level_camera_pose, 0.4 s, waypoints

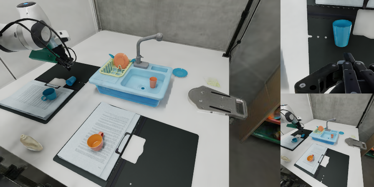R -407 463 697, 5 97 22, -96 -1 27, 3. Camera 559, 0 69 73, 100 0 0
R398616424505597522404499527003

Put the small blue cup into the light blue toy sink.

R398619422504598521402500519063
